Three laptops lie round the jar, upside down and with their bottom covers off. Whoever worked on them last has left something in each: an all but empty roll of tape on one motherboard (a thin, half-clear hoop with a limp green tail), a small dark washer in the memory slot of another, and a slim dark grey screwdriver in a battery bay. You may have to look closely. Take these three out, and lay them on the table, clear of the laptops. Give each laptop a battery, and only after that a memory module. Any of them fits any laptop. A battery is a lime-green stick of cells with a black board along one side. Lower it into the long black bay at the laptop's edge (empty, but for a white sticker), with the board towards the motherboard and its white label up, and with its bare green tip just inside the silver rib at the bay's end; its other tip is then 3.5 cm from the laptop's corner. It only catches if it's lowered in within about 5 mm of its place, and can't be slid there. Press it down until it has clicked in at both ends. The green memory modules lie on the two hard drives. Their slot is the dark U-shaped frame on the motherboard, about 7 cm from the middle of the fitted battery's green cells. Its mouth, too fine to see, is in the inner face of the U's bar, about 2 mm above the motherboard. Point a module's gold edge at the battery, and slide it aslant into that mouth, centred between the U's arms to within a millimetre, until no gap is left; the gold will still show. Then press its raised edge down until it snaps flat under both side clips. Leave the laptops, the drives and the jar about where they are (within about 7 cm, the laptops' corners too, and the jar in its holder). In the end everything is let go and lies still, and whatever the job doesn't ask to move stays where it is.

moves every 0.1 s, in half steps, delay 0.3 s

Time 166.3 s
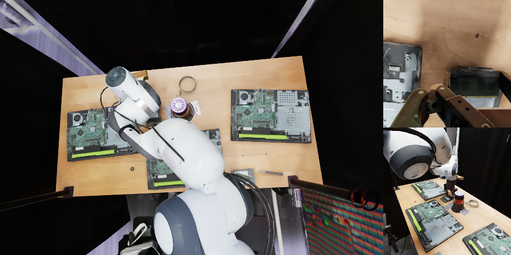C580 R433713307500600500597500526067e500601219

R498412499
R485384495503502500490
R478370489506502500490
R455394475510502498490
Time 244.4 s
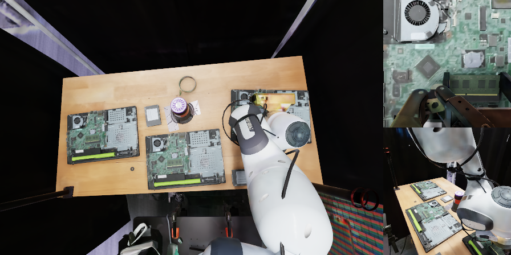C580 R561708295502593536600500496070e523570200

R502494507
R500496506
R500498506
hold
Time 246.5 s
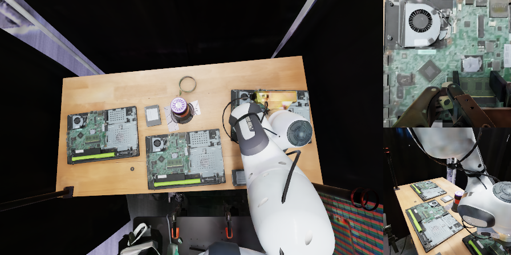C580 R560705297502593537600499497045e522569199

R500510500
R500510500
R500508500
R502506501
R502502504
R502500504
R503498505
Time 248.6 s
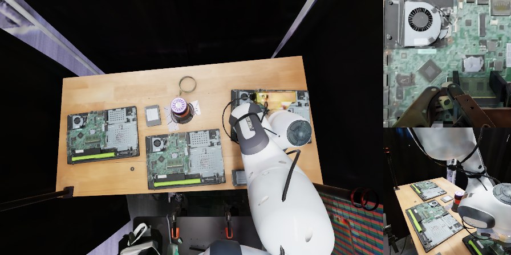C580 R560706297501593537600500497045e522570200

R497524485
R495532478
R494540474
R493544471
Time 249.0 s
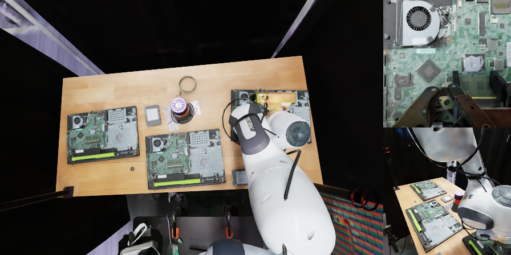C580 R561707297501593537600500496045e524570200

R495538472
R493544468
R492548467
R491554464
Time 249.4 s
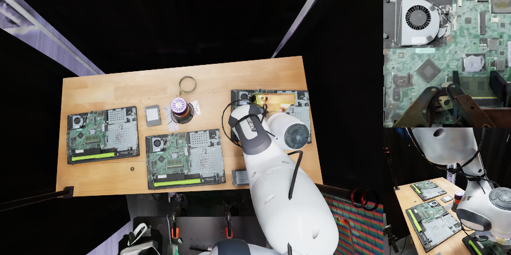C580 R561708296502592539600500496045e525571200

R491558461
R490562460494498500500
R490562460493498502500
R490562460492498501500
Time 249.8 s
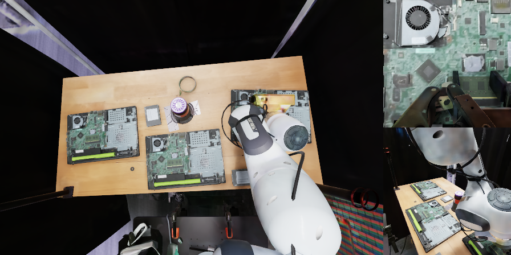C580 R561708296502592540600499496045e526571199

R490562460490498502500
R490562460490498502500
R490562460490498502500
R490562460490498502500
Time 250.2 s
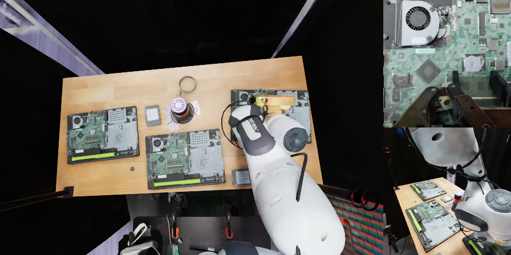C580 R561708296502591541600499496045e527571199

R490562460490496502500
R490562460490496502500
R492544469490498502500
R495528478490498502500
R496512486489498501500
R498496493490498502500
R498482496492498501500
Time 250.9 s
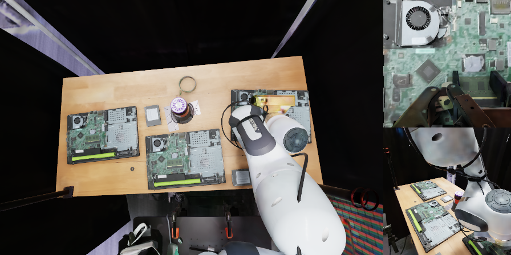C580 R561708296502591541600499496045e527571199

R497468497493500502500
R495470496493500502500
R494472495
R492480491
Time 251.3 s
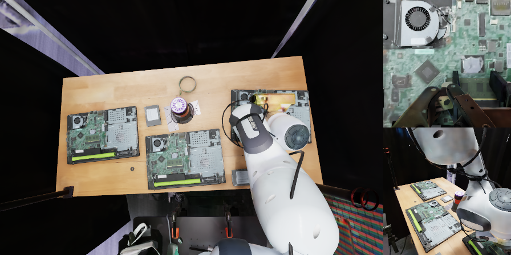C580 R561708297502592539600499497045e525571200

R492486488
R492488488
R492490488
R493488489
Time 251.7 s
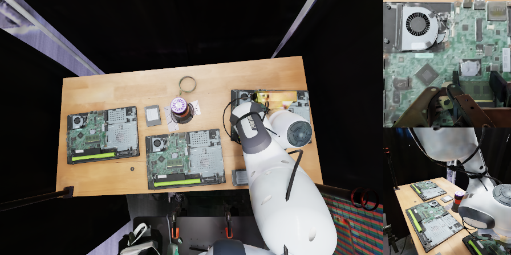C580 R561706298502592539600499497045e524570200

R492490491
R495494490
R495498490
R498502493
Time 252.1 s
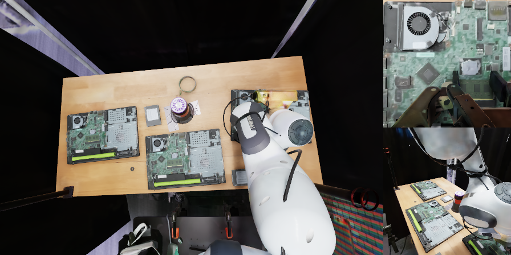C580 R561705298501593537600500497045e522569199

R501502496
hold
hold
hold
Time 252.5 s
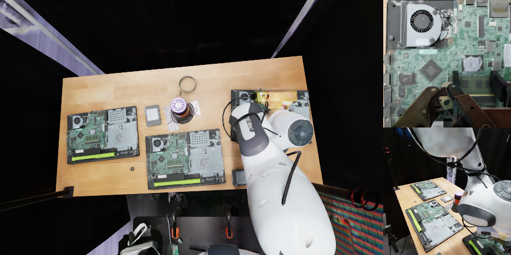C580 R560704296501593537600500497045e522568199

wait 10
R502468504501500498535
R500434503501500498535
R499404502503500500532
R493386496500502503524
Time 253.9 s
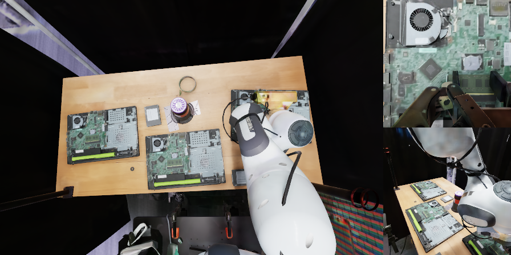C580 R560704296501593537600500497046e522568198

R486382488497502503515
R483384483496502505506
R481422479
R481460479
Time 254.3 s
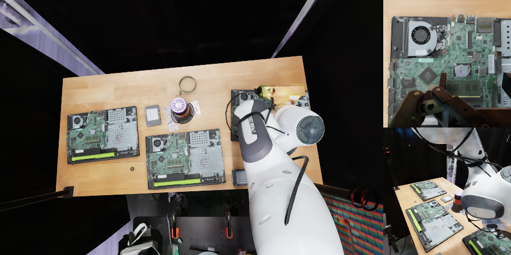C580 R563694299503592539600498498074e520564195

R483492480
R486508483
R486510488
R488508492
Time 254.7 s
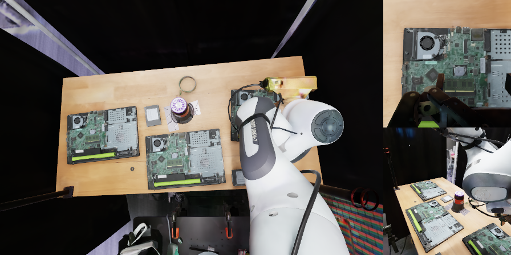C580 R562678299502592539600499497080e516557188

R491504495
R494502498
hold
hold
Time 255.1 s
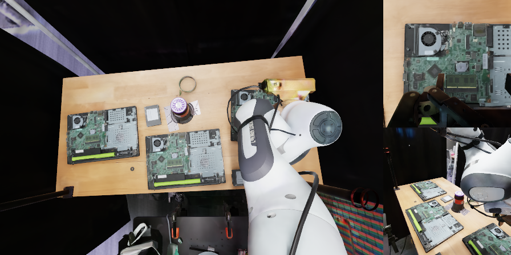C580 R561679297501593538600500497080e516556187

hold
hold
hold
hold
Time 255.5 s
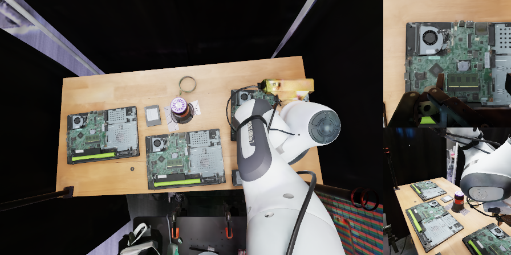C580 R560680296501593537600500497080e515556187

hold
hold
hold
hold
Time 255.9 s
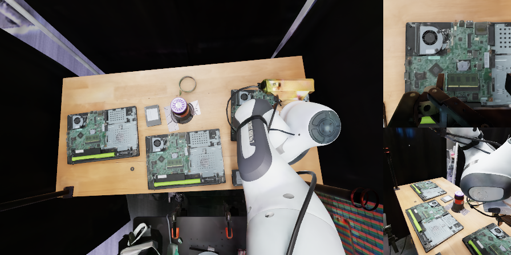C580 R561680296501593537600500497080e515556187

hold
hold
hold
hold
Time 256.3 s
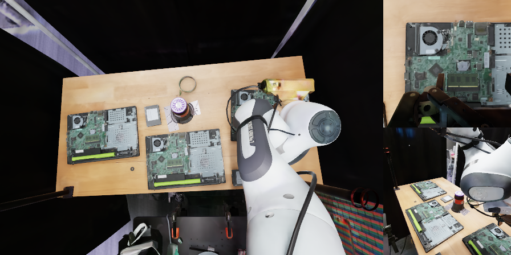C580 R561679296501593537600500497080e515556187

hold
hold
hold
hold
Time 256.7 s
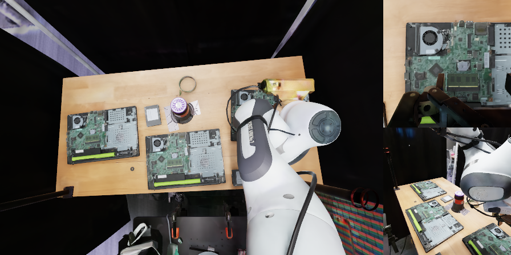C580 R561679296501593537600500497080e515556187

done
